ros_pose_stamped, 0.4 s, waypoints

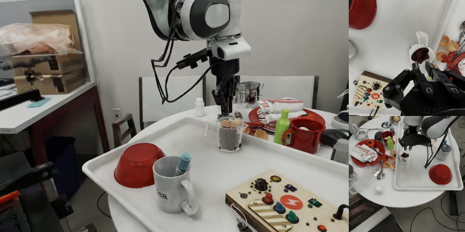R 676 30 135, 10 0 -99, 95 28 10, 20. Camera 159 -364 396, 58 72 -39, 76 -65 -6
pose: {position: {x: 0.6760, y: 0.0298, z: 0.1351}, orientation: {x: 0.597, y: 0.800, z: 0.030, w: 0.040}}
gripper: {position: 0.0197}

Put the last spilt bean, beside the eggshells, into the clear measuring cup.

pose: {position: {x: 0.7185, y: 0.0228, z: 0.1334}, orientation: {x: 0.379, y: 0.924, z: 0.017, w: 0.041}}
gripper: {position: 0.0131}
